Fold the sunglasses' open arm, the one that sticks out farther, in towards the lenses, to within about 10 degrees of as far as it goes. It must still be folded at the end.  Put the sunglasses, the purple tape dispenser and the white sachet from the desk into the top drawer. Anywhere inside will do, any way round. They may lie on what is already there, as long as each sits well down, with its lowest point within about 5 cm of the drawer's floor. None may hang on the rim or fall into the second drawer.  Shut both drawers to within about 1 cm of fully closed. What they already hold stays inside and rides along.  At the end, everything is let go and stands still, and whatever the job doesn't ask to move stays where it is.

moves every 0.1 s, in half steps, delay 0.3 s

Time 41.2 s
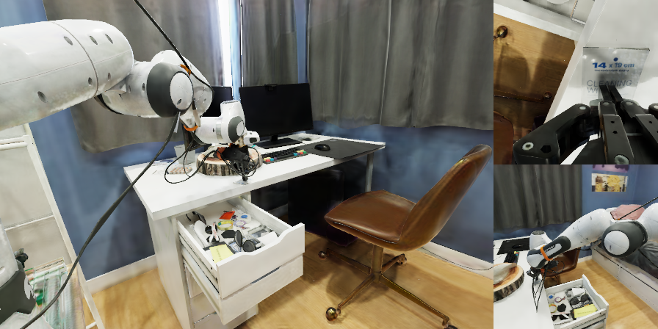C516 R494590505509597523418494558000e447494382

R501504496
R501504496
R501504494
R501504494
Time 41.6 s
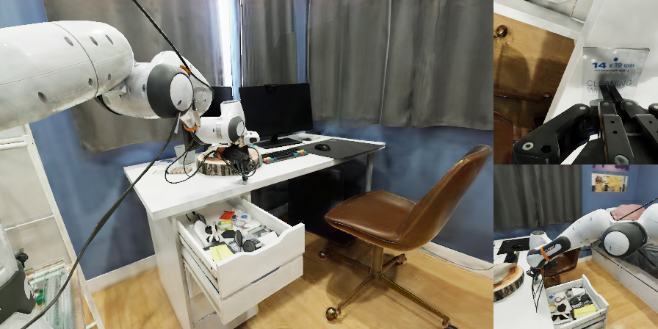C516 R494590505509597524419494558000e447494382

R501506494
R501508494
R501508494
R501508494
R501508494
R501508494
R501508494
R501508494
R501508494
R501508494
R501508494
R501508494
R501508494
R501508494
R501508494
R492508488
R482508480498500502500
R471510474
R460510465493500503500
R447510459491500504500
R434510454487500505500
R425510448485500505500
R421512445482500507500
R418512440480500506500
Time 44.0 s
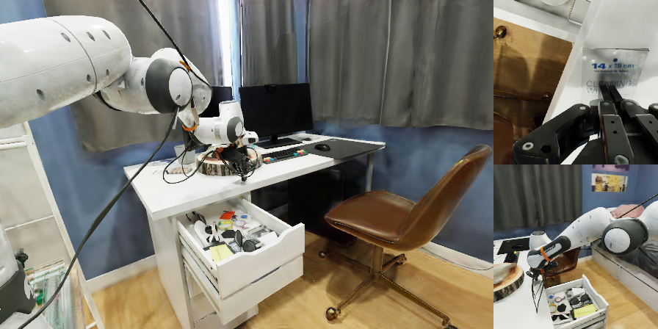C516 R492590504509597524419494558000e447491382

R417512438480500508500
R416512434478500508500
R414512431478500508500
R413512429478500508500
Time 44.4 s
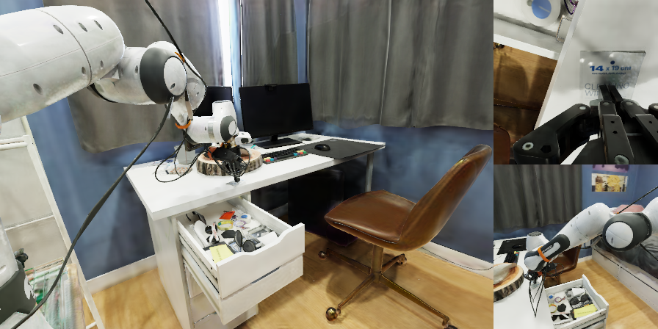C516 R484590502508598520419494559000e444486382

R413512429478500508500
R413512427478500508500
R413512425478500508500
R430512434482500507500
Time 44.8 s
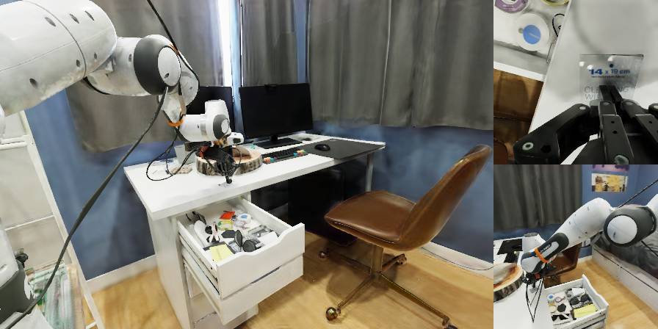C516 R474590498505599514420496560000e441481382

R449510442485500505500
R463510450489498506500
R473510454489498504500
R474500456491498504500
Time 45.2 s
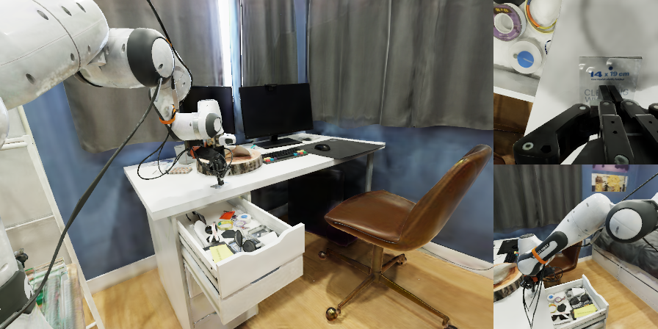C516 R467590495504599509420497561000e439478382

R474490456491498504500
R476486458489498504514
R477484463489498504511
R480478469489500504526
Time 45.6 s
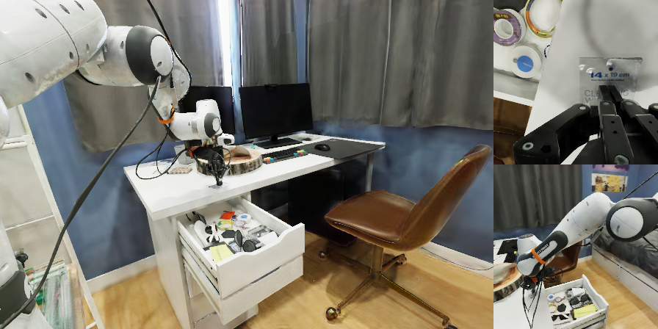C516 R466590494504600508420498561000e438477382

R486472477491500504517
R489466483491500504534
R493460493493500505525
R496454501495500505534
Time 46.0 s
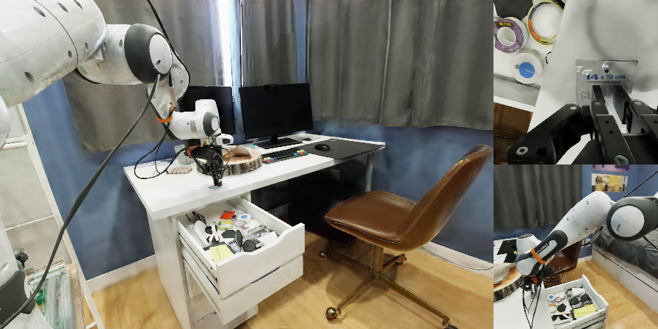C516 R464590492503600505420499561018e438476382

R496448509497500504525
R497450514497498504535
R497452516497498504526
R495460515499498504517
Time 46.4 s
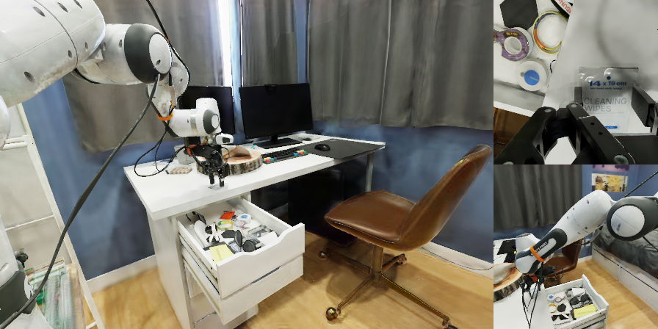C516 R464589491502600501421501561053e438476382

R495468513501498504508
R494474509
R494476507
R494476507
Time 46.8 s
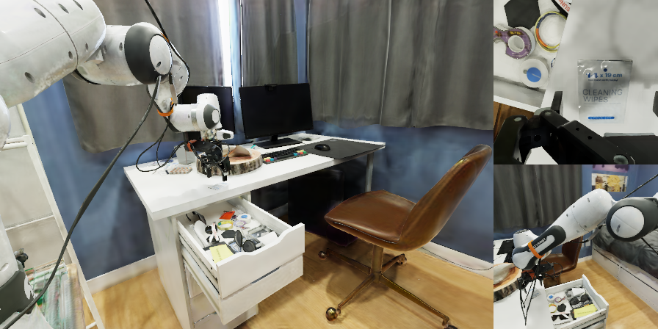C516 R464586491501600499421501562084e438477382

R496474507
R497476505
R500482502
R503488496
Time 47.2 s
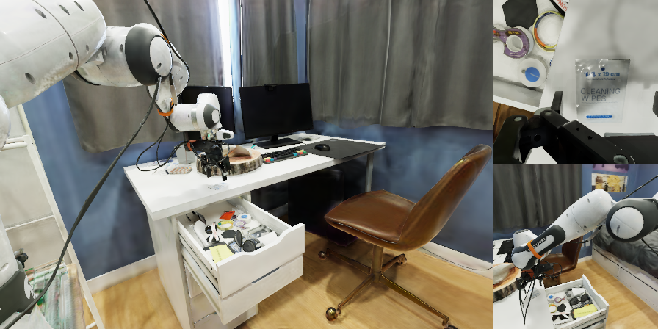C516 R464585492501600499421501562084e438477382

R503492495
R501496494
R499496494
R497496495
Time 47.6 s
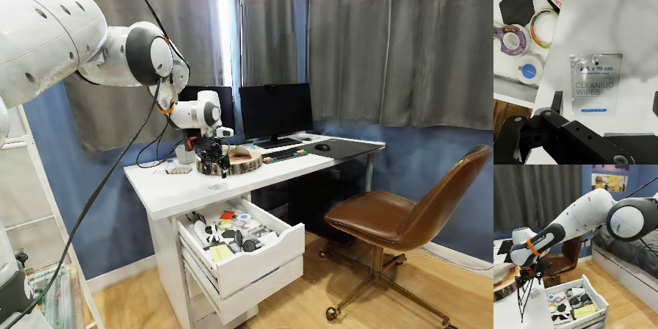C516 R463583493499600500421499562084e438477382

R497498495
R499500494
R499500494
R499502494
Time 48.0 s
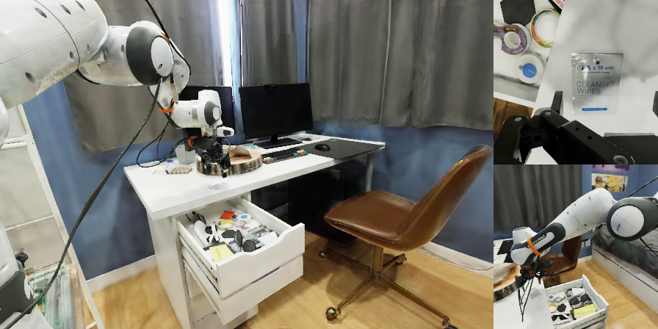C516 R464582493499600500421499561084e438477382

R501500496
hold
hold
hold
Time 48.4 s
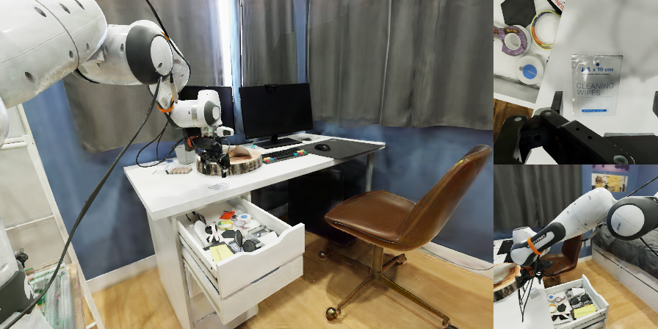C516 R463582493499600500421499561084e438477382

hold
hold
R504502503
R507520504500498498500
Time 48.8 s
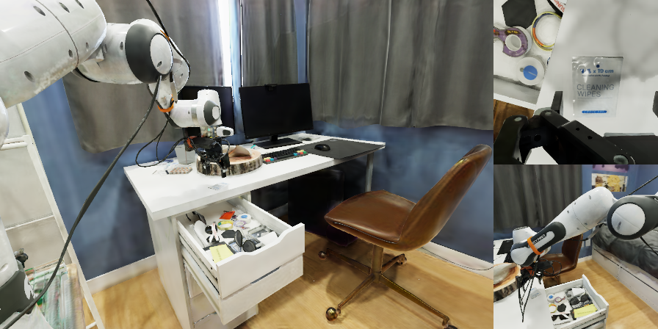C516 R463582492499600500421499561084e438476382

R511534504
R513544505
R513542509
R514540513
R513536517
R512534519
R514532521504498499500
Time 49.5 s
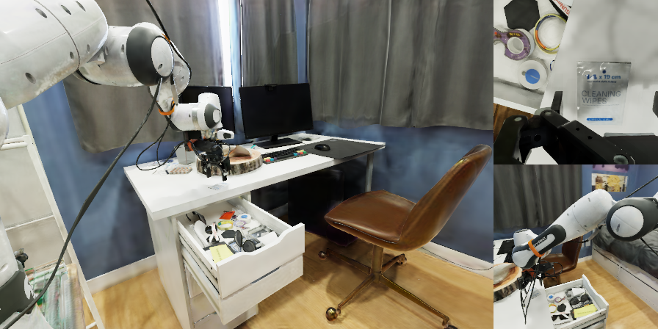C516 R464586491499600498420500560084e439478382

R514528521
R514528523
R512528523
R510526522
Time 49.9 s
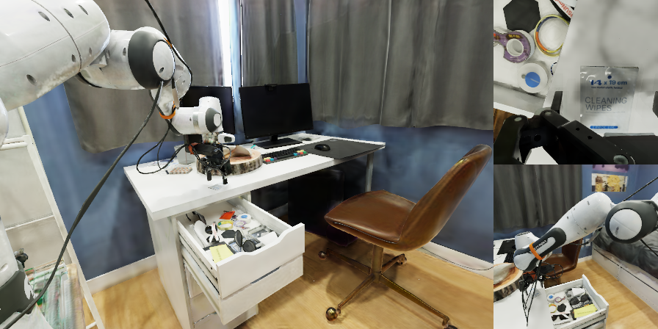C516 R464589490499600498420500560084e439479382

R510524522
R510518522
R510516522
R510514522
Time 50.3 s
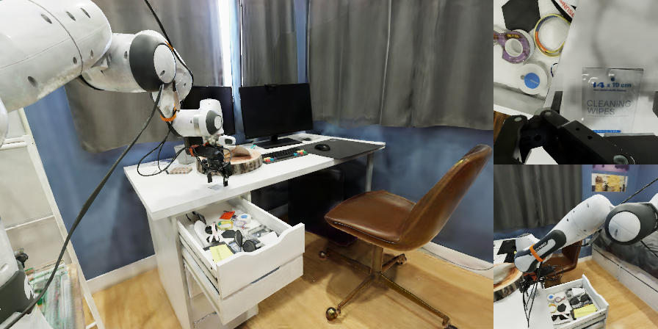C516 R464591490499600498420500560084e439480383

R510512522
R510510522
R508504522
R507496518
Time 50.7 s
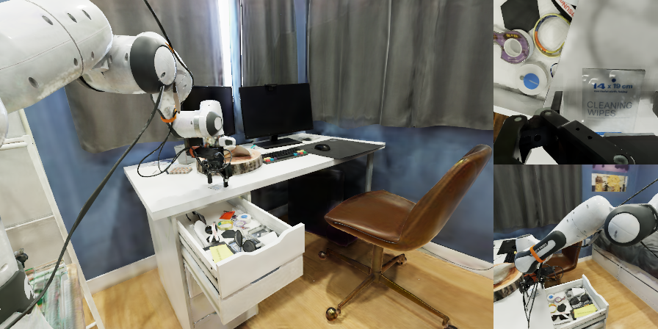C516 R465592490499600498420500560084e439481383

R504492511
R499494504
R498496500
R496496497
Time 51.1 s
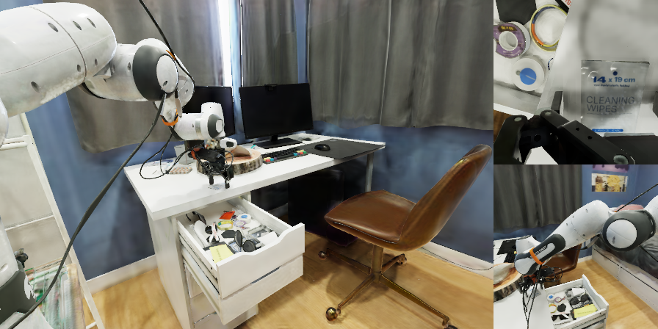C516 R466594493499600500420500560084e439485384

R496498497
R497498495
R499498496
R499498496
R499498496
R499498496
R499498496
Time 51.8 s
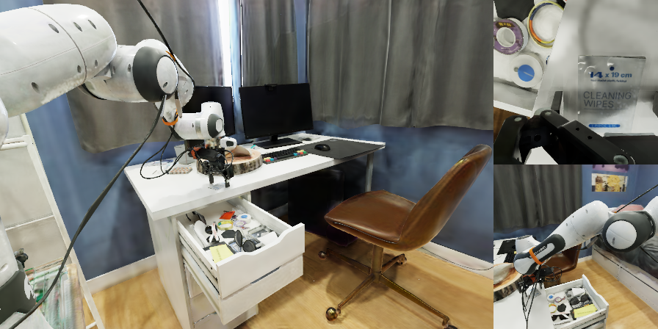C516 R466594494500600501420499560084e439485384

R501498496
R501500496498500500491
R501500496498500500491
R500498498498500500487
R498500498500500500493
R498500500500500500488
R498502498500500500494
R498502498500500500487
